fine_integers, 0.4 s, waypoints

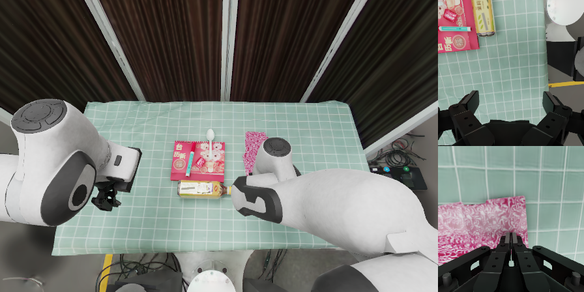R 396 -148 37, -14 -1 -99, -99 -7 14, 1. L 322 247 296, -4 2 -100, -100 4 4, 85. Camera 182 -24 898, 42 4 -91, 9 -100 -1
39587,-14779,3683,22173,-20723,-1442,124,32193,24727,29613,21623,-22571,-662,8492

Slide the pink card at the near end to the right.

39724,-15177,2445,22169,-20724,-1472,0,32191,24727,29612,21623,-22570,-662,8492
